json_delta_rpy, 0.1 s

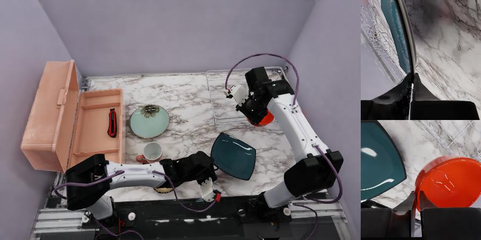R 304 -269 208, 31 5 -95, 71 -68 20, 6. L 177 -107 111, 27 -73 -63, -20 60 -78, 5. Camera -154 17 924, 55 -1 -84, -3 -100 -1

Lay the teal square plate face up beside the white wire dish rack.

{"right": {"grip": 0.00}, "left": {"position": {"x": 1.7, "y": -5.1, "z": -5.7}, "rotation": {"roll": 0.4, "pitch": 0.0, "yaw": -0.6}, "grip": 0.00}}
